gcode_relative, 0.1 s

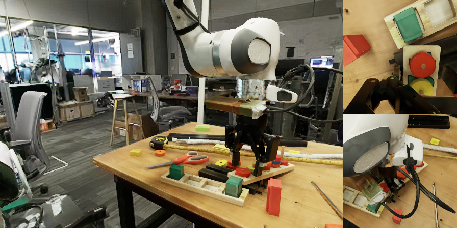R 519 -50 46, -13 -1 -99, 16 99 -3, 60. Camera 63 -305 298, 63 74 -22, 76 -65 -3

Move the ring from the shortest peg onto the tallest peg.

G91 G1 X0.0 Y0.0 Z0.0 A0.0 B0.0 C0.0 S59.0
